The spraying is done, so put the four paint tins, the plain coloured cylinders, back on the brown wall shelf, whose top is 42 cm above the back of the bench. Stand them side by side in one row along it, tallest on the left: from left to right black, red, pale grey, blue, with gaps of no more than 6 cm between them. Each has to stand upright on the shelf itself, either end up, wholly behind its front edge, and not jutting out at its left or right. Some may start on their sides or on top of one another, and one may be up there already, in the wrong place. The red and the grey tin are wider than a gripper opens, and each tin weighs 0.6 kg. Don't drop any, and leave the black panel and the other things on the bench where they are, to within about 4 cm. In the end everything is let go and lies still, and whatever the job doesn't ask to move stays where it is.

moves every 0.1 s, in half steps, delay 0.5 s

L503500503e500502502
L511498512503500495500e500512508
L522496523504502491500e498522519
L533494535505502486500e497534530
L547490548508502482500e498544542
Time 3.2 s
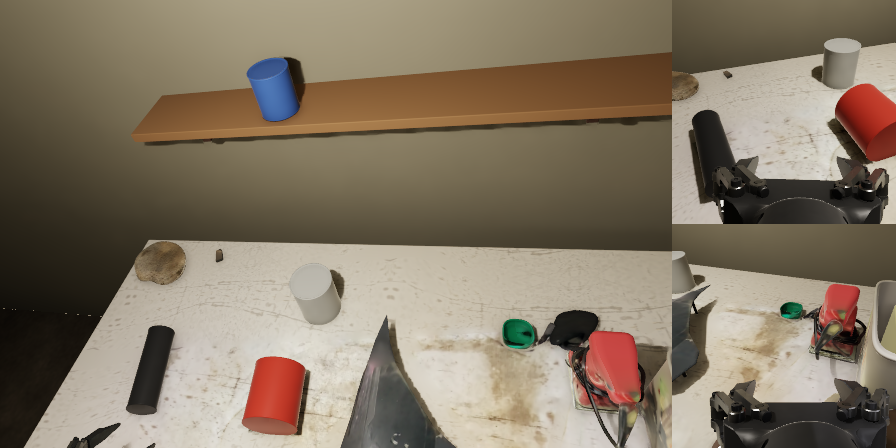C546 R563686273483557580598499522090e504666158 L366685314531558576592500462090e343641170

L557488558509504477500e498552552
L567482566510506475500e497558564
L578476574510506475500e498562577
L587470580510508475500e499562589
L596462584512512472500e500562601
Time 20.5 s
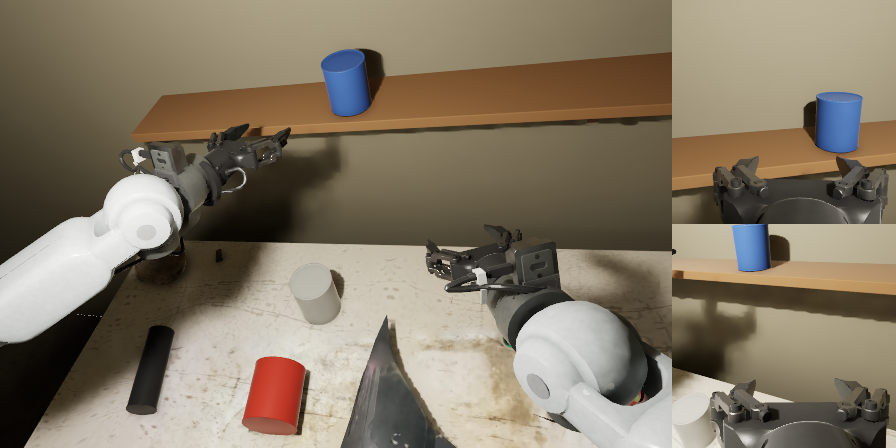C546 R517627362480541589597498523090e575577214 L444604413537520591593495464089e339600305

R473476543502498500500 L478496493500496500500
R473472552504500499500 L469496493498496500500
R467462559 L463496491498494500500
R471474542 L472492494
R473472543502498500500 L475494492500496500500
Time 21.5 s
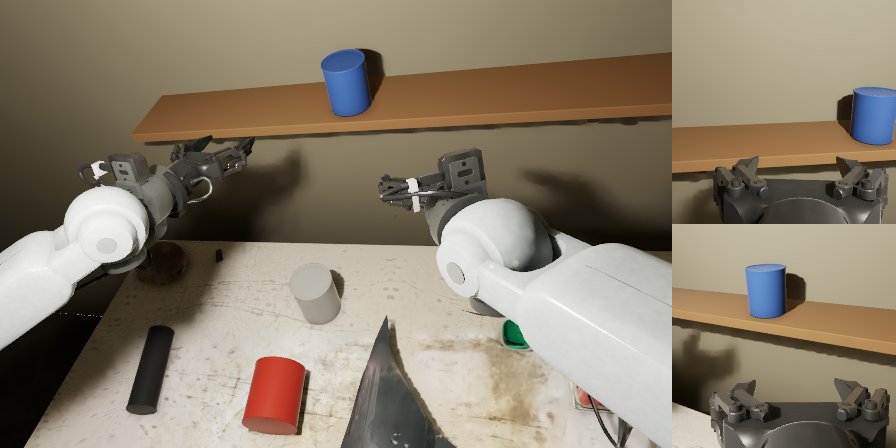C546 R506613385479538590597497523090e565562238 L428604409527523593596495473089e330598298

R465462558 L463496492500494500500
R471476542502498500500 L476496494
R472474544 L480494495500496500500
R474476545502500500500 L482494494498496500500
R474470545504500499500 L480494495
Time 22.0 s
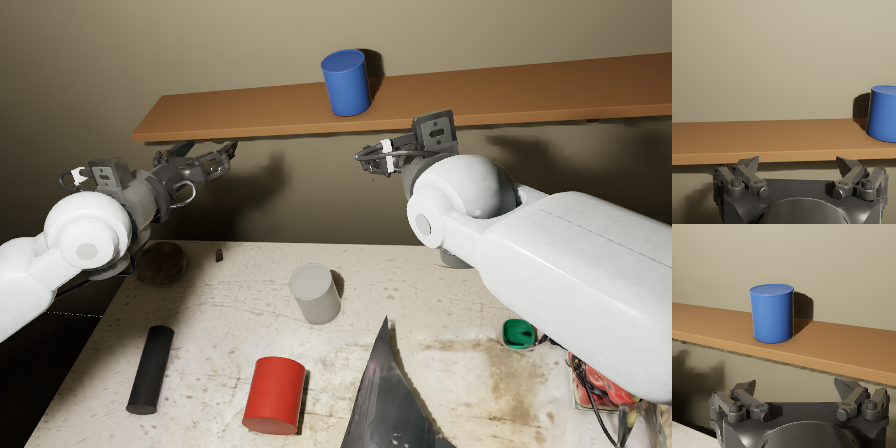C546 R500605397479536591597497523090e558559248 L419604407522524594597495478089e326597295

R475480535 L483492496500496500500
R481486525 L489494497
R484488520502498501500e488506519 L495494497
R486490520e492508516 L493494498e494486493
R490494517 L493494498e494486493
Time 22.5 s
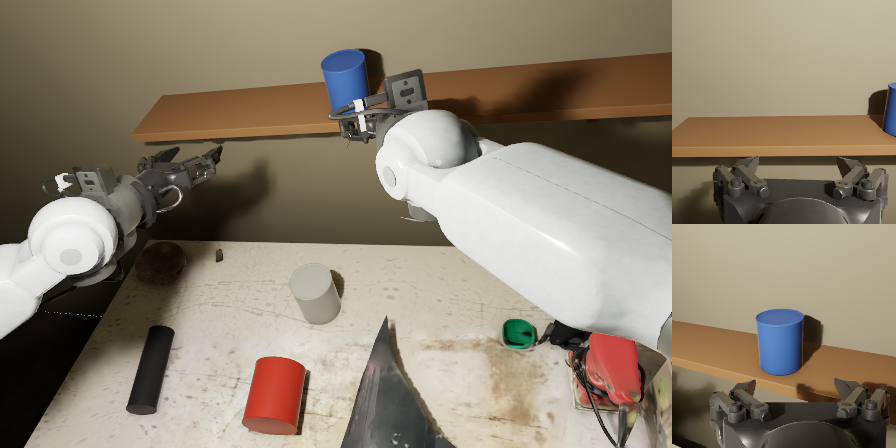C546 R494597409479534592597496524090e551556257 L412604406519525595598495482089e323596292

R491494513 L495496497
R490494511 L498498499500498500500
R492496510 L498498499
R492496508
R492498508 L500498498
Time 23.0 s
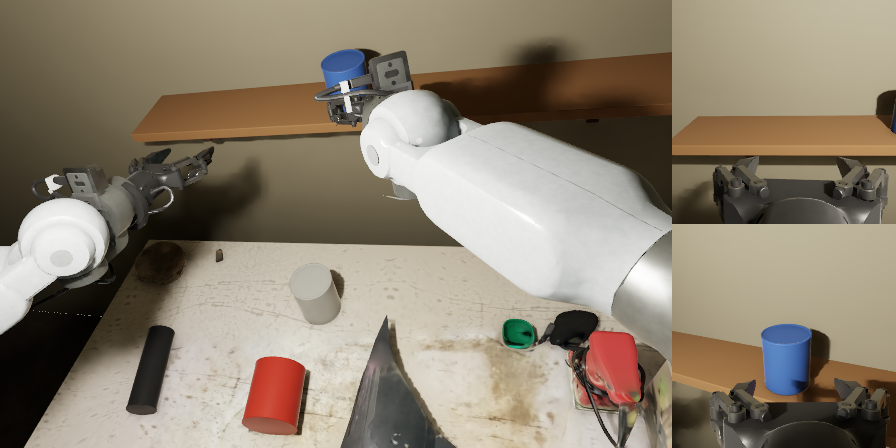C546 R491594414478532592597496524090e548556261 L410603405517525595598495483089e321595290

R492496508
R495500505
hold
hold
hold
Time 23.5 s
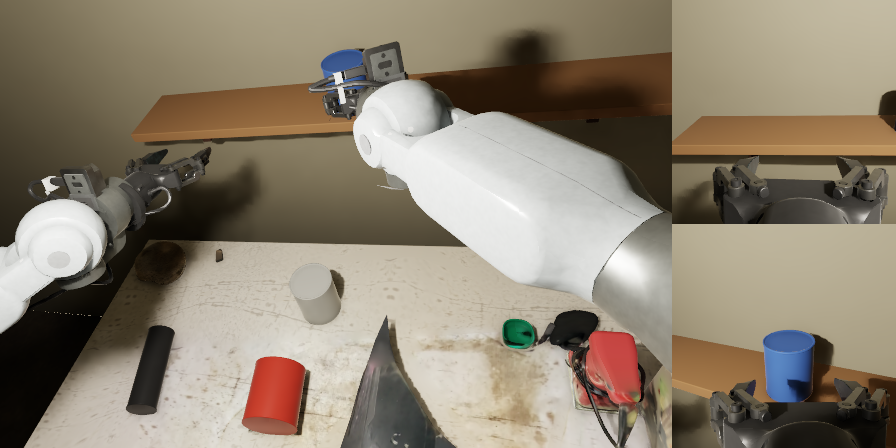C546 R490592416478532592597496524090e546556263 L409603405516526595599495484089e321595290

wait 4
R495508520
R490514542
R486522555
R485524557
R485526559
R485524557
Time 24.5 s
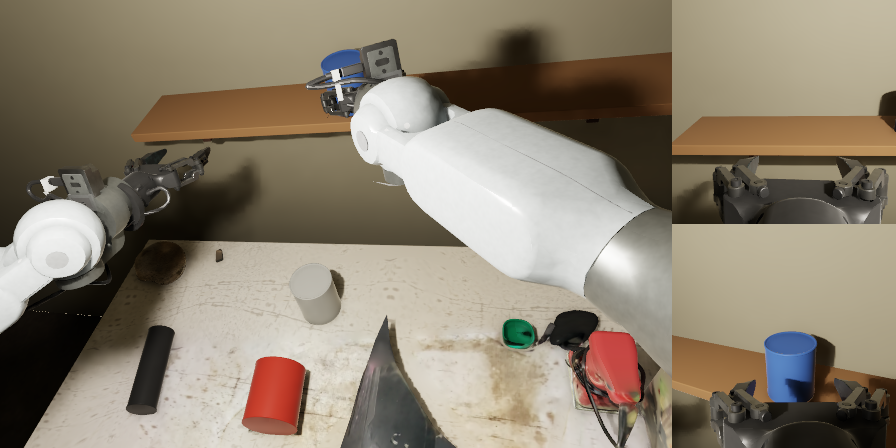C546 R489592418478532592597496524090e543557266 L408603405516525595599495484089e321595290

R490516535
R491514529
R491512531
R492514533
R492512525
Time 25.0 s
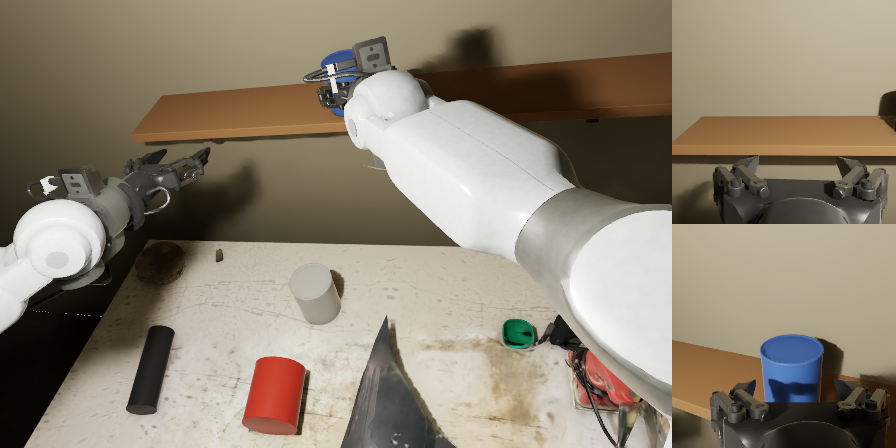C546 R486598432478532592597497524090e536560275 L408603405516525595599495484089e321595290

R495508520
R496508515e491520513
R497506515e495520512
R497506513
R498504511
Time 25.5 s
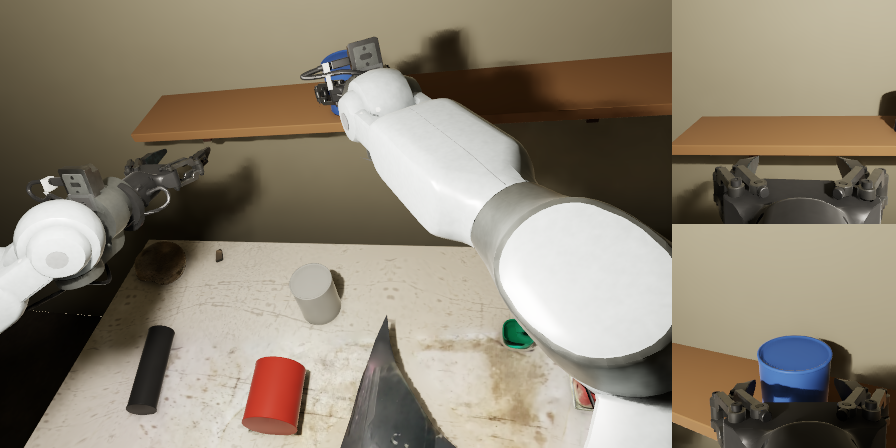C546 R484601439478532592597497524090e529564281 L408603405516525595599495484089e321595290

R496504509
R498504509
R498504509
R499502506
hold
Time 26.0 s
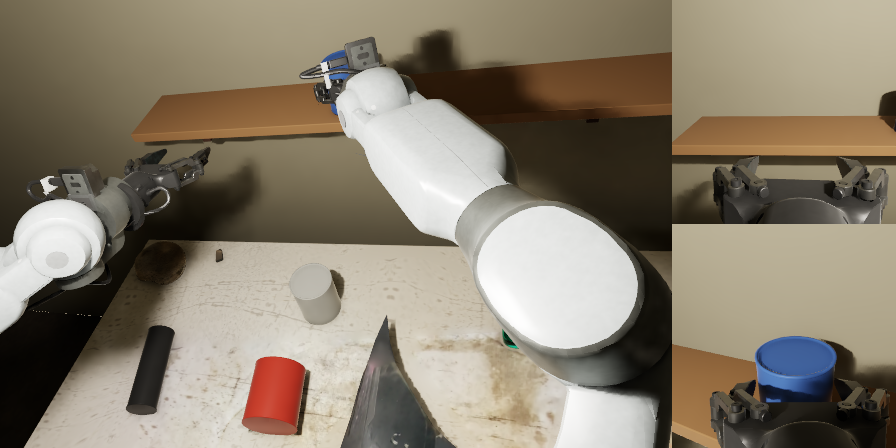C546 R483602442478532592597497524090e527568283 L408603405516525595599495484089e321595290

hold
hold
R500500500502500500460
R500502500500500500460
R500502498500500500460
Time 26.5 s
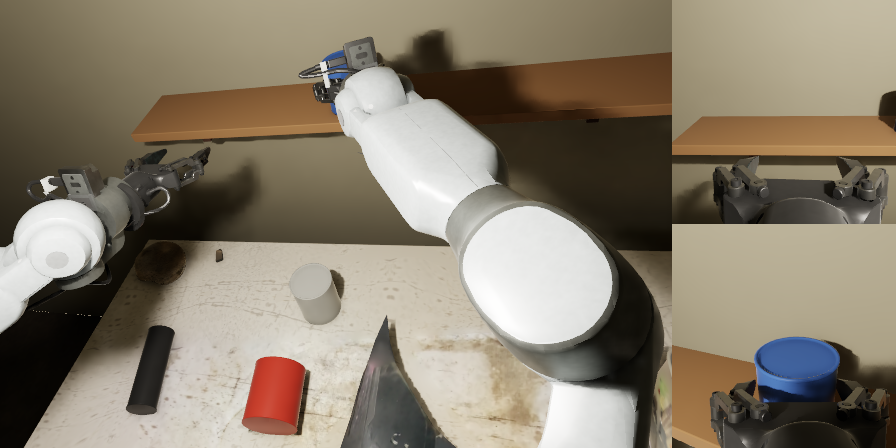C546 R483602444478532592597497524090e525569284 L408603405516525595599495484089e321595290

R502502500500500500460
R500502500500500500460
R500482500
R500464500
R500450500
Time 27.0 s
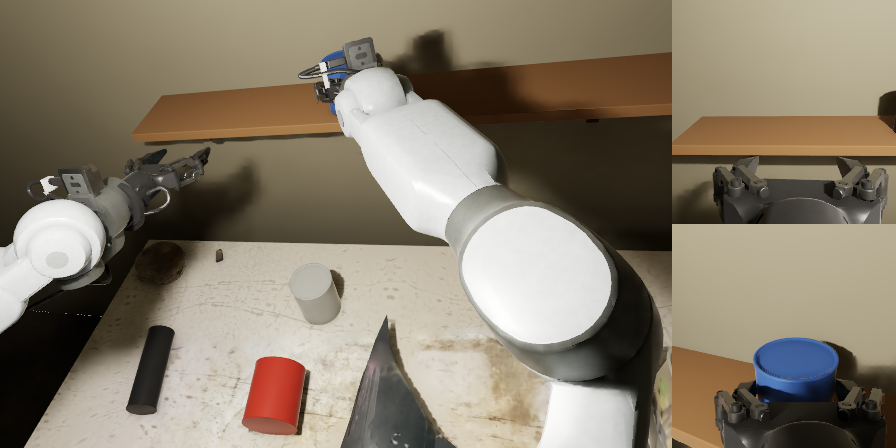C546 R483602444478532592597496524084e525569284 L408603405516525595599495484089e321595290

R500436502
R501440506506500501490
R501454506506502501490
R501470504
R499474504
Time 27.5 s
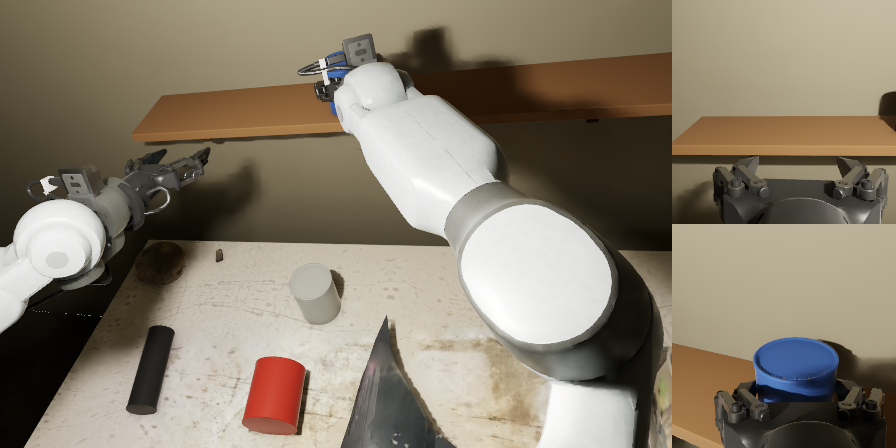C546 R483602443478535591597496525084e524568284 L408603405516525595599495484089e321595290

R499472504
R501472504
R503476503
R502484501
R502494501
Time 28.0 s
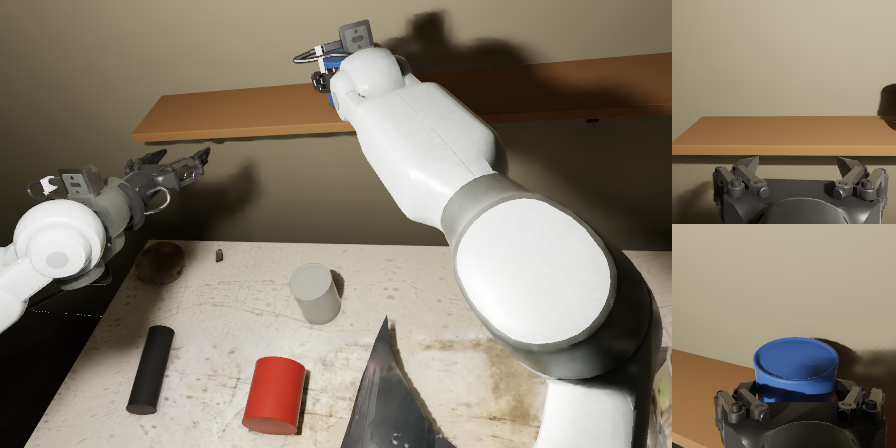C546 R483598444478535591597496524084e524566284 L408603405516525595599495484089e321595290

hold
hold
hold
R531500501500506500490
R562502499500512500490
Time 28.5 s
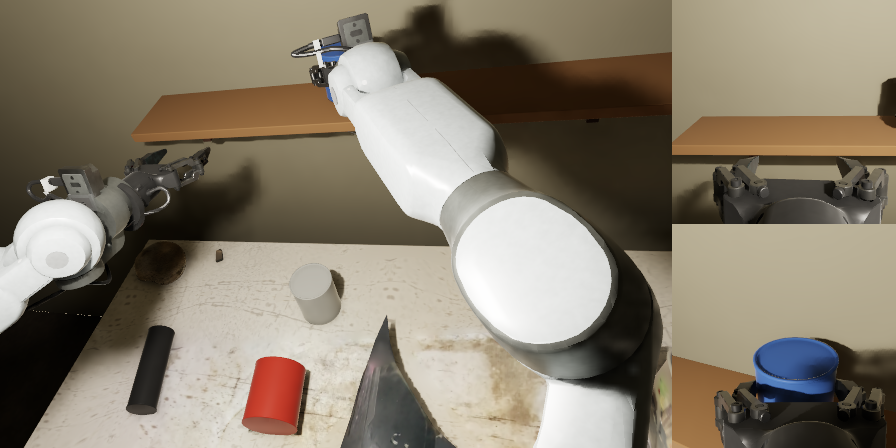C546 R483594444478533592597496524084e524565284 L408603405516525595599495484089e321595290

R564504499500512500490
R565504499500512500490
R567506498500514500490
R578506500500516500490
R555504499500510500490e517514496
R553506499500510500490e518516498
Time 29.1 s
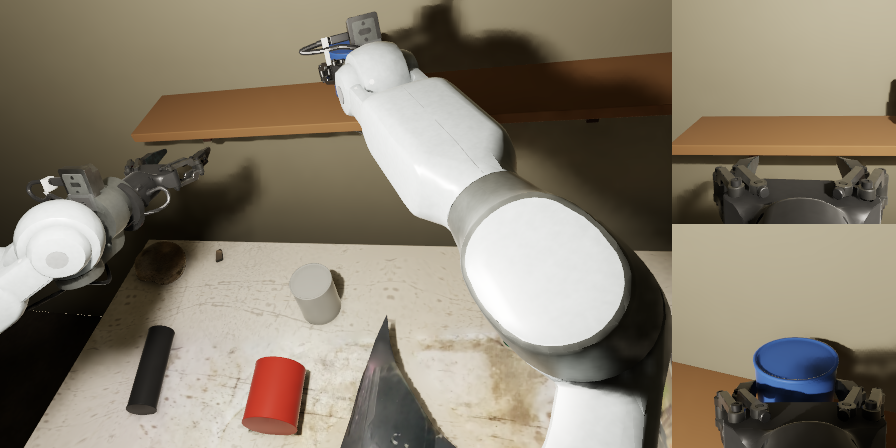C546 R491594444484532593598496518084e526566283 L408603405516525595599495484089e321595290

R564510499498514500490
R580514499498516500490
R557508498498510500490
R557510498498512500490
R565512499500514498490
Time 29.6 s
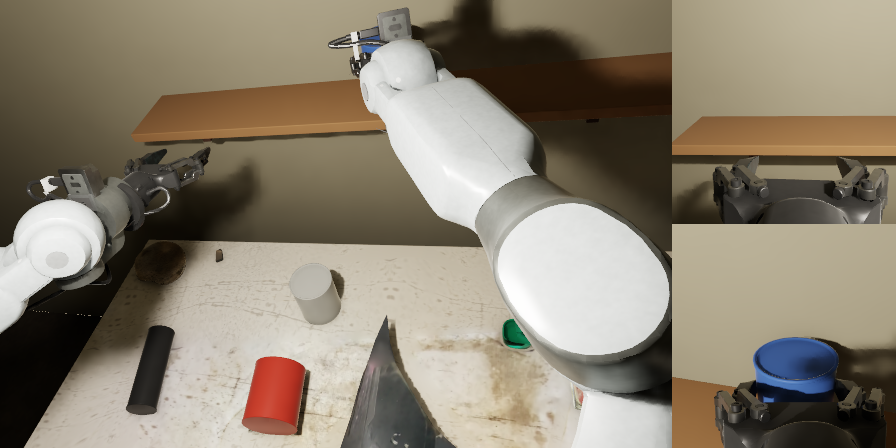C546 R505594444494531595600496508084e530567281 L408603405516525595599495484089e321595290

R576514500500516498490
R557512498498510500490
R547514499498508500490
R541520498498508499490
R543522500500510498490
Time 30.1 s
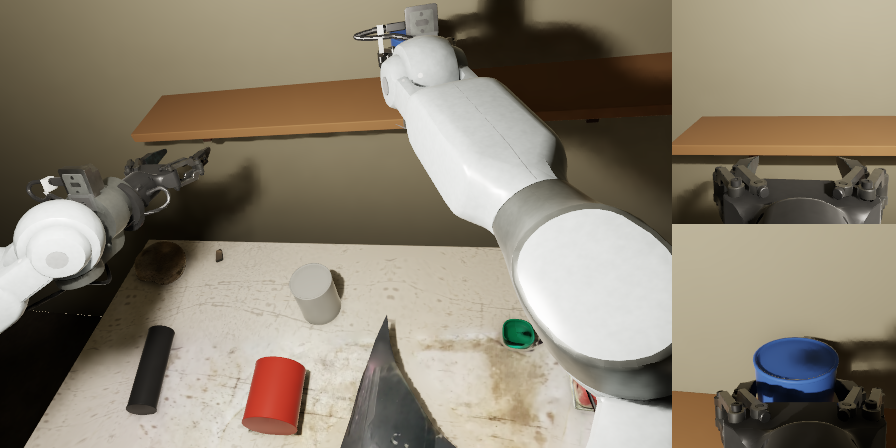C546 R519595444503532595600497498084e532568281 L408603405516525595599495484089e321595290

R537518499500508500490e507518502
R529516499
R518514498
R510516498
R504520499498502499490
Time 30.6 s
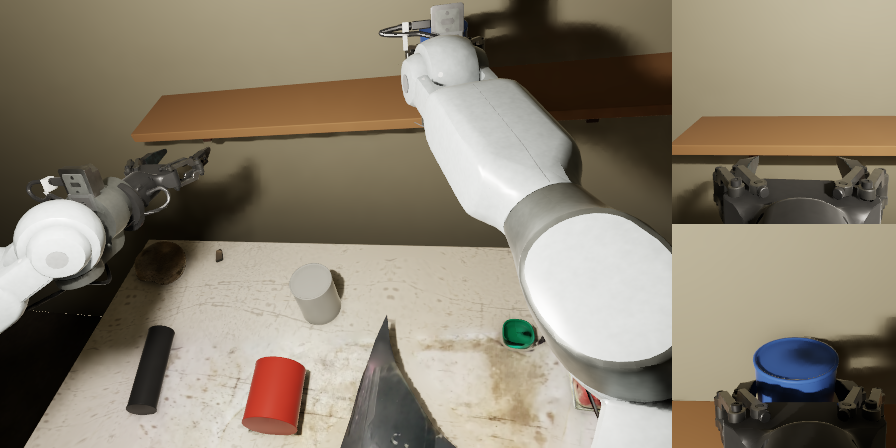C546 R532597444512532594599496488084e533570281 L408603405516525595599495484089e321595290

R500522500
R498520500
R498516500
R498518500
R500520500
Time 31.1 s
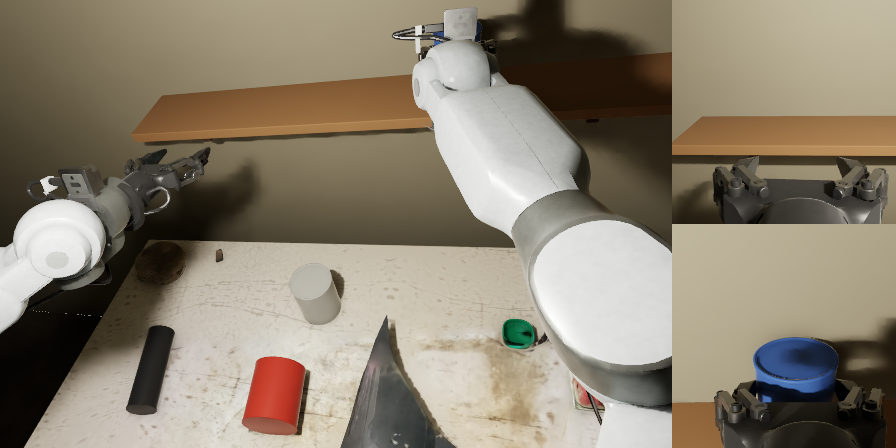C546 R538599444515532593599497485084e534572281 L409603405516525595599495484089e321595290

R500516498
R500512498
R500510498
R500510498
R500510498
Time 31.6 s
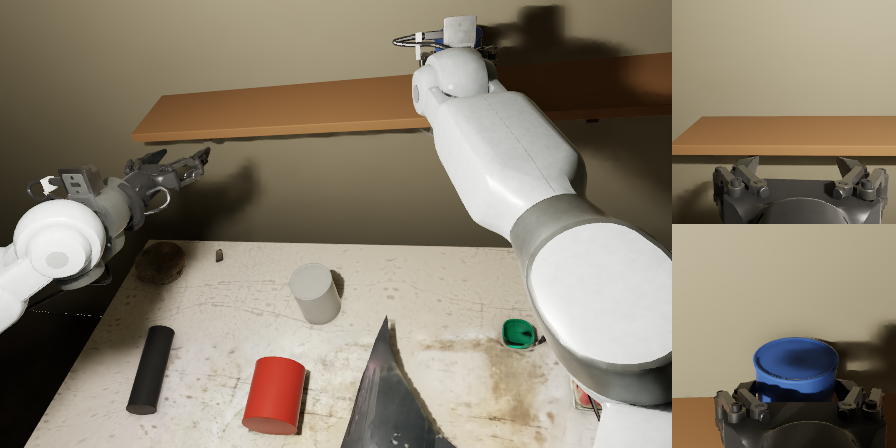C546 R538602444516532593599497484084e534573281 L409603405516525595599495484089e321595290

R500510500
R500508500
R500508500
R500508498
R500508500
R500506500
R500506500
R500506498
R500506498
R500504500
R500504500
R500504500
R500504498
R500504500
R500504500
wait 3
R500504500500500500514
R500504500500500500507
R500502500500500500506
R498484500
R500480502
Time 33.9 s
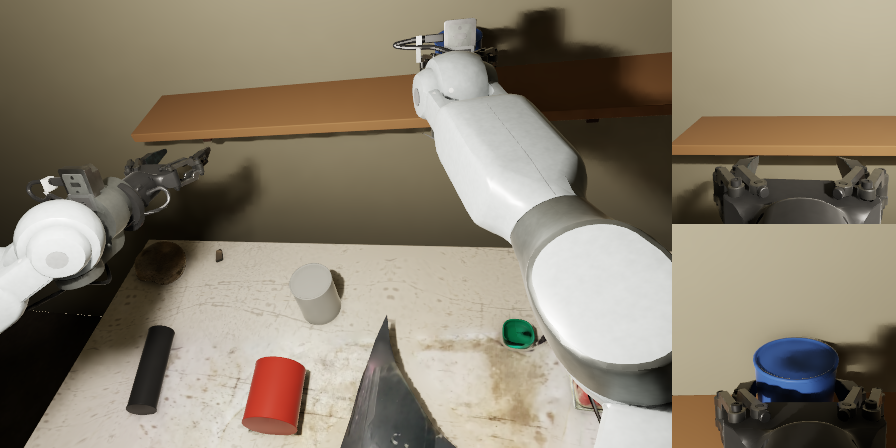C546 R538602445516532593599496485084e534574281 L409603405516525595599495484089e321595290

R500484502
R500492500
R498494500
hold
hold
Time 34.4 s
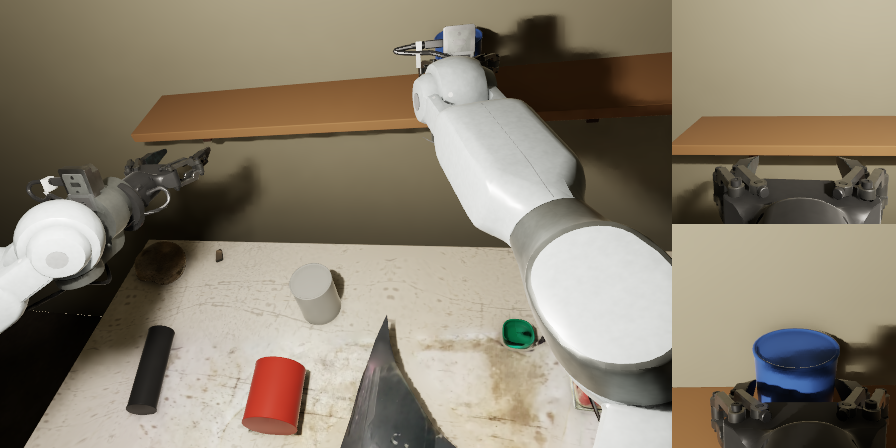C546 R538604444516533593599496485089e534574281 L409603405516525595599495484089e321595290

hold
R495496472 L499512488498502499500
R489494445 L499524478498504499500
R485492430 L498538467496506501500
R488492427 L499546463494508501500
R491494447 L499536471496506501500
R491496447 L499534471498506500500
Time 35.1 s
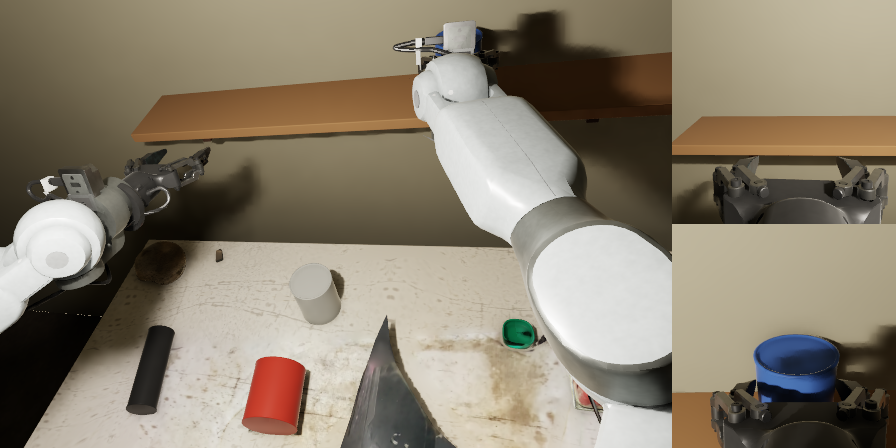C546 R538603443516532593599496484089e536573279 L409604404517526595599495484089e320595289

R488496435 L502538467496508501500
R485498431 L498544466494506501500
R482506432499498502500 L500540467496506501500
R476516434 L500540465496508501500
R471520433499496502500 L500542465496508501500
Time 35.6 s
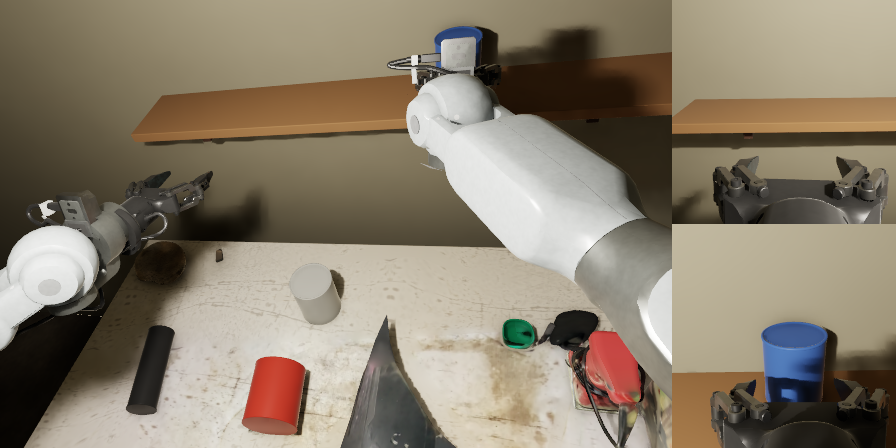C546 R535601428516532593599496484089e548569268 L409612397523528593597494478089e315597283

R481516455e526514473 L499528478
R478524462497496503500e522516478 L501528477496504499500
R465536459495494505500 L500532473496506499500
R455548451496490507500 L496540468496506501500
R473534465497494505500 L498530476
